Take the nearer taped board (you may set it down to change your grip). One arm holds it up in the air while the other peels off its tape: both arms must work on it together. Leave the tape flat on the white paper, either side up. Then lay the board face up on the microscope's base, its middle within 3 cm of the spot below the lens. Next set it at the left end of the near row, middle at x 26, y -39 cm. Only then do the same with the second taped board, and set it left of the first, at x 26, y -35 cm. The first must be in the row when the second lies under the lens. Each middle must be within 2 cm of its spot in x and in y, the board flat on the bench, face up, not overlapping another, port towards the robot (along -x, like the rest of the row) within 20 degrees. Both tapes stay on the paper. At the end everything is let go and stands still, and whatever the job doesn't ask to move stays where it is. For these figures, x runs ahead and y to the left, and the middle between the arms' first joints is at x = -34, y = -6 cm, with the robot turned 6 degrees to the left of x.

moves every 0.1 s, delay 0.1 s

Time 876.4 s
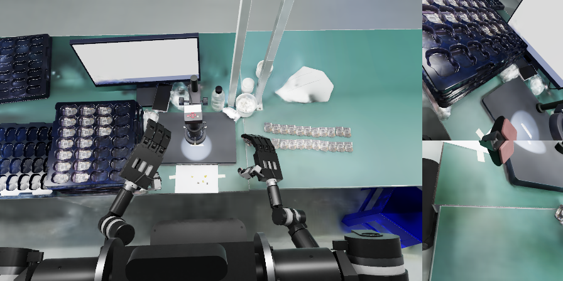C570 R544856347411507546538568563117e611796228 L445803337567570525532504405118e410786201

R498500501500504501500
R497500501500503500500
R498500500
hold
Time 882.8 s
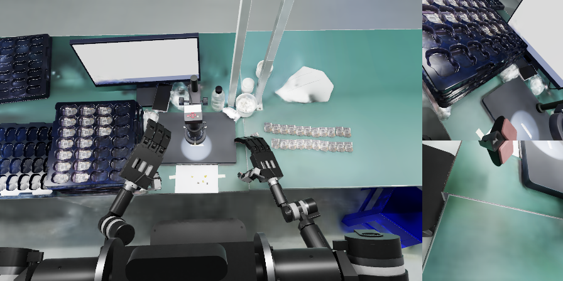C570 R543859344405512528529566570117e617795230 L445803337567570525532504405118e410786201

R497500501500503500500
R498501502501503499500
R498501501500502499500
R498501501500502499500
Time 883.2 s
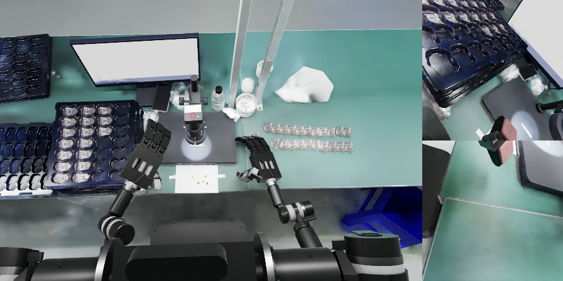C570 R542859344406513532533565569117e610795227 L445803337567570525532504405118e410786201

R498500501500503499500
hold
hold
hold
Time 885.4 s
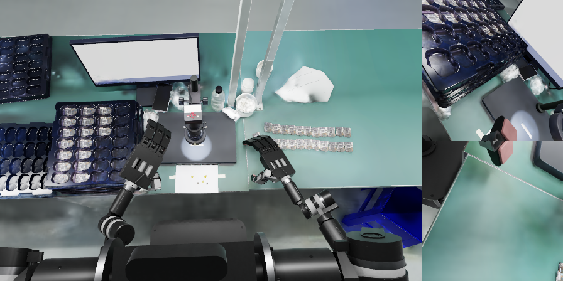C570 R558860342404524515527558577117e636790235 L445803337567570525532504405118e410786201

R498501494500502500500
R498500494500503500500
R498500496
R497500497500503500500
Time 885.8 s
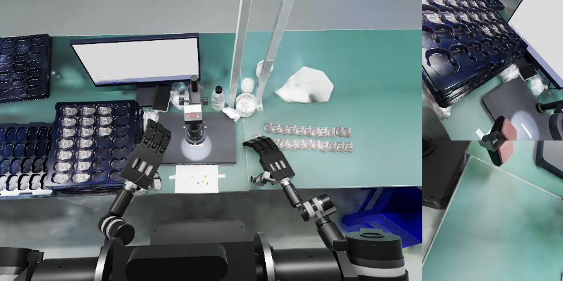C570 R557861341405525517528558576117e633791232 L445803337567570525532504405118e410786201

R496500497500504500500
R495500496499503501500
R496500496500503500500
R497500497
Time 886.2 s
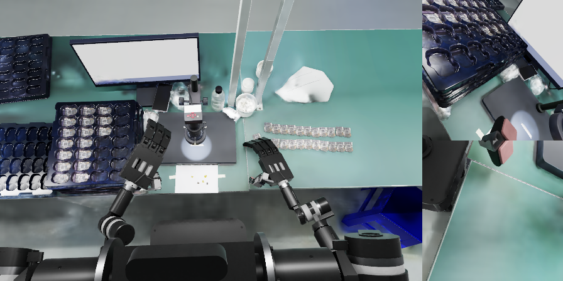C570 R556861339406525521532558575117e629792228 L445803337567570525532504405118e410786201

R497500497499502501500
R498500498
R497500498500502500500
R497500499
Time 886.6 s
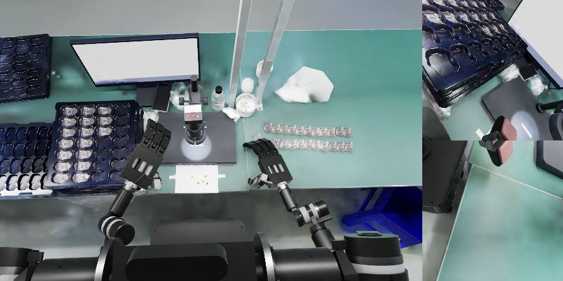C570 R555861338406525524534558574117e626793225 L445803337567570525532504405118e410786201

R497500498500502500500
R498500498
R498500498500502501500
R498500499
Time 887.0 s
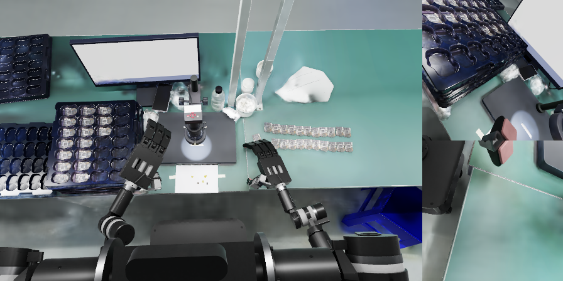C570 R554861338407525526536558573117e622793223 L445803337567570525532504405118e410786201

R497501498500502500500
R498501498
R498500498499502500500
R498500499
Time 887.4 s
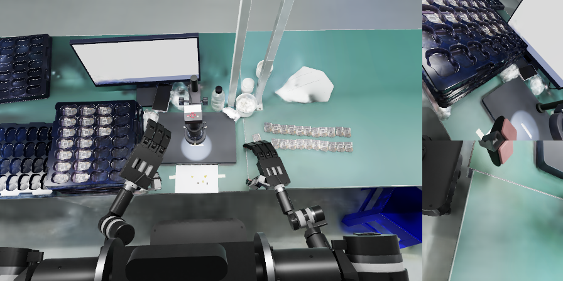C570 R553861337408525529538558572117e619793221 L445803337567570525532504405118e410786201

R497500499500502501500
hold
hold
hold
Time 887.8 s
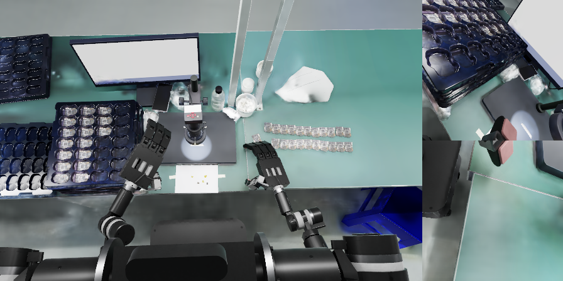C570 R553861337408524531539559571117e617793220 L445803337567570525532504405118e410786201

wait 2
R502496500500498500500
R504493501500496500500
R503496507500495499500
R500499511500495499500
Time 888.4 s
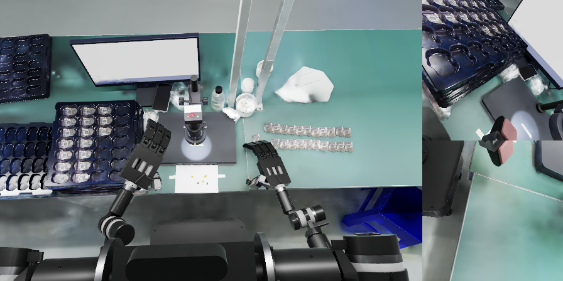C570 R553859337407524527536559572117e621793222 L445803337567570525532504405118e410786201

R499500512501496500500
R499500507
R501504502500498499500
R503507499
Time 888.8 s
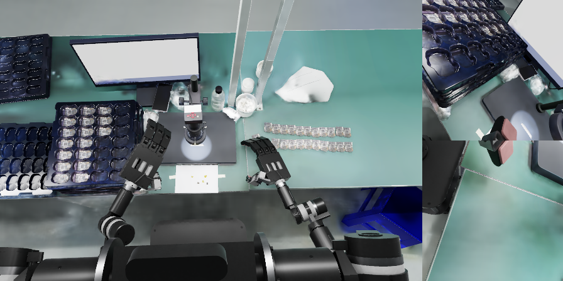C570 R553860341406525522533558574117e625793228 L445803337567570525532504405118e410786201

R503504500
R501503500
R500503499
R501502496
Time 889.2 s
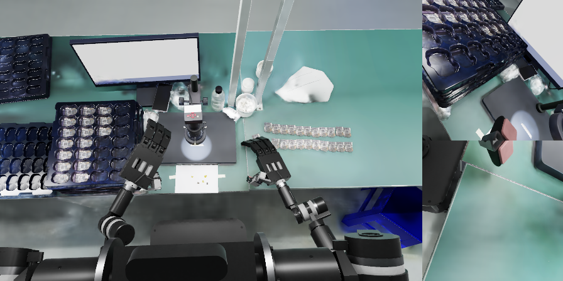C570 R554861341406525522532558575117e626793229 L445803337567570525532504405118e410786201

R501501495
R502501495
R502500495
R501500495
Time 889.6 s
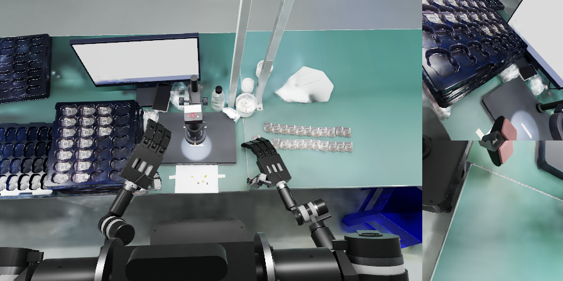C570 R554862339406525521532558575117e627793228 L445803337567570525532504405118e410786201

R500500496
R500501496
R500501496
R500500497
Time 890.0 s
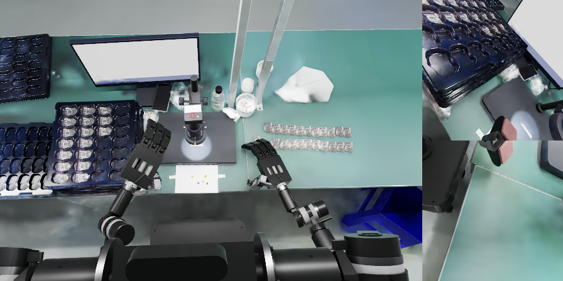C570 R554862337406525521532558575117e627792226 L445803337567570525532504405118e410786201

R500500497500501501500
R500500497
hold
R500500499
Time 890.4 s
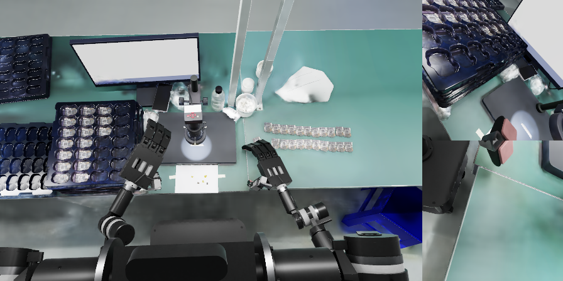C570 R554862336406524522533558574117e626792224 L445803337567570525532504405118e410786201

R500500498
R500500497500501500500
R500500497
R499501497
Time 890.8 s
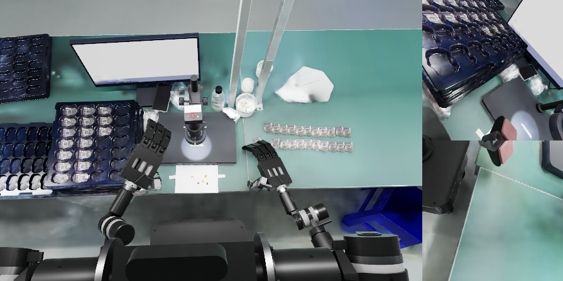C570 R554862335406524523533558574117e626792223 L445803337567570525532504405118e410786201

R500500498
R500500498
R500500497500501500500
R500500497
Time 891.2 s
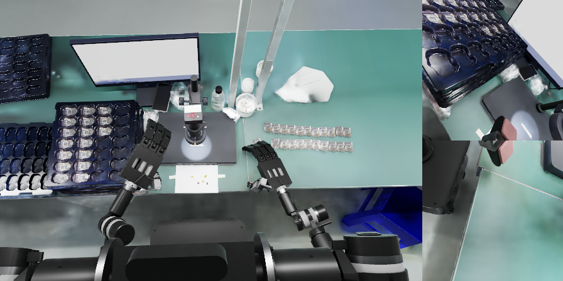C570 R554862334406524523533558574117e626792223 L445803337567570525532504405118e410786201

hold
hold
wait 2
R499494502
R499489504499500501500
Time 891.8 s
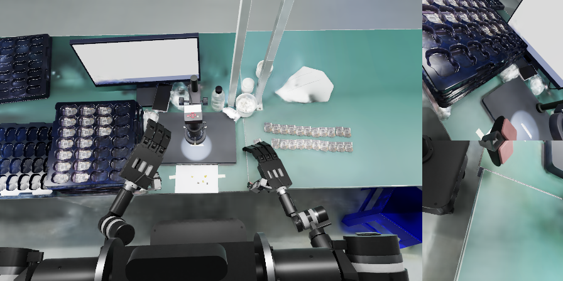C570 R554861334406524524534558574117e625792221 L445803337567570525532504405118e410786201

R500491503
R496496503500501501500
R491498503
R489498502
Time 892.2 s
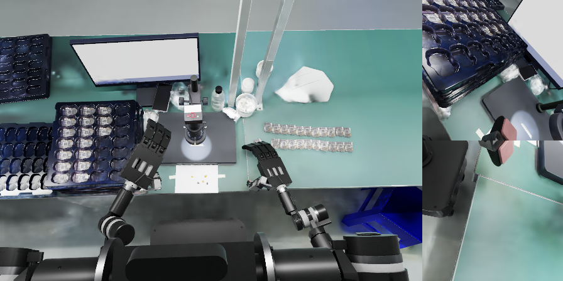C570 R553859335406523524534560573117e625792222 L445803337567570525532504405118e410786201

R491498502500501501500
R492498502
R493499502
R495499502
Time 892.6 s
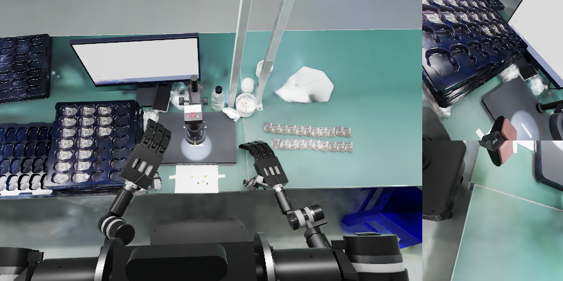C570 R549858336406522525534560573117e621793221 L445803337567570525532504405118e410786201

R495500502500501501500
R495500502
R495500502
R496501502
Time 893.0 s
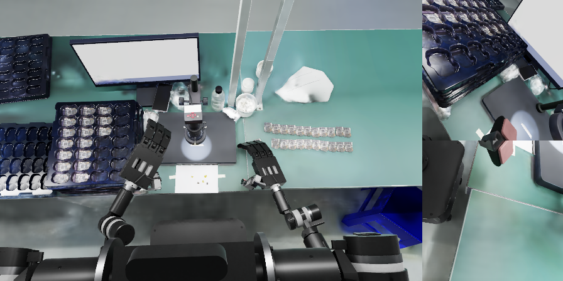C570 R547858336406522526534560572117e619794222 L445803337567570525532504405118e410786201

R496501502500501501500
R497500502
R497500501
R497500501
